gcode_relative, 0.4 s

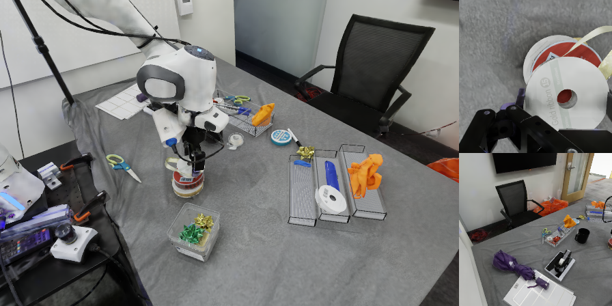R 454 -212 87, -19 6 -98, 24 97 2, 82. Camera 255 -730 624, 41 62 -67, 81 -58 -4

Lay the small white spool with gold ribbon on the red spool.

G91 G1 X-1.8 Y13.2 Z-13.8 A0.2 B0.3 C1.7 S41.8
